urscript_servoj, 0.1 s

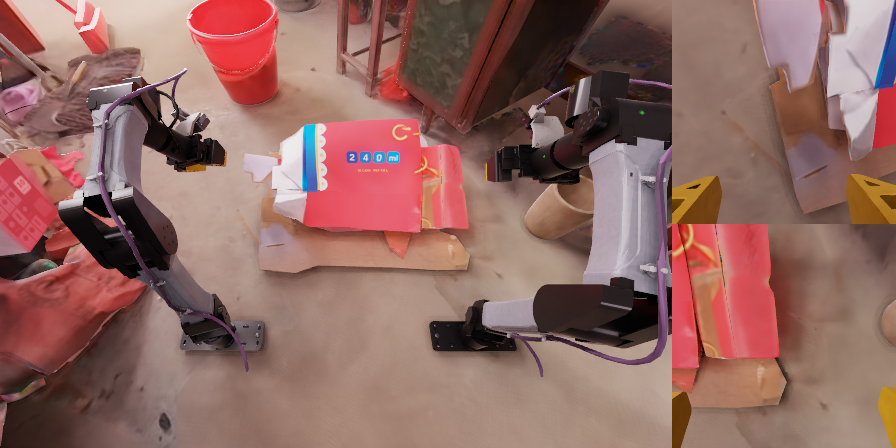R joints -13 78 97 -84 -5 -10, 275 -357 297, 44 0 -90, -2 -100 -1, 93. L joints 16 102 106 -83 27 16, 366 335 233, 28 -39 -88, -11 -92 37, 60. Camera -125 19 770, 51 1 -86, 1 -100 -1
servoj([-0.2226, 1.3619, 1.6949, -1.4606, -0.0957, -0.1767]) # right
rq_move(0) # right
servoj([0.2794, 1.7876, 1.8501, -1.4448, 0.4715, 0.2876]) # left
rq_move(89) # left

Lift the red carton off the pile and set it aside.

servoj([0.3067, 1.9318, 1.9292, -1.4921, 0.6709, 0.3508]) # left
rq_move(90) # left
